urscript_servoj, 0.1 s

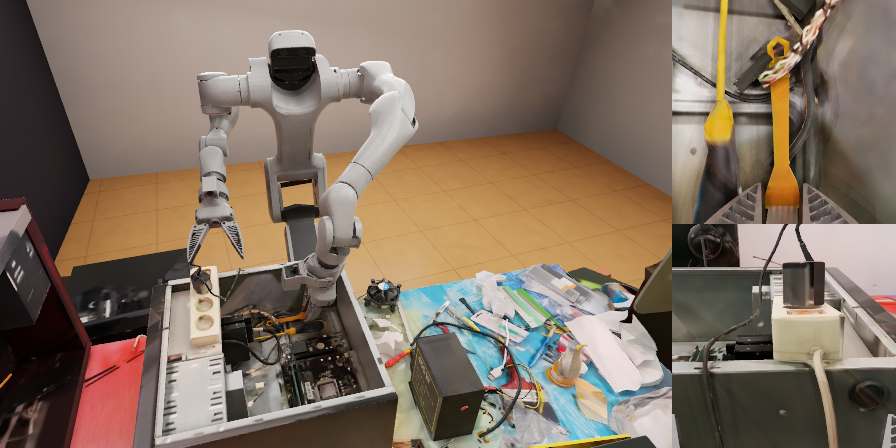R joints -144 4 9 -167 5 -23 6, 216 -263 184, 94 -1 -35, -1 -100 0, 119. L joints -28 3 125 -64 -68 41 -57, 314 -48 38, -27 -19 -94, -96 -2 28, 21. Base. Camera 1148 -145 896, -81 17 -56, 20 98 0
servoj([-2.5131, 0.0679, 0.1585, -2.9102, 0.0947, -0.4022, 0.1039]) # right
rq_move(3) # right
servoj([-0.4884, 0.0596, 2.1779, -1.1197, -1.1899, 0.7223, -1.0008]) # left
rq_move(210) # left
set_base([0.000, 0.000, 0.0000])

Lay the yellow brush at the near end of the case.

servoj([-0.4833, 0.0582, 2.1788, -1.1190, -1.1899, 0.7205, -0.9990]) # left
rq_move(255) # left
set_base([0.000, 0.000, 0.0001])
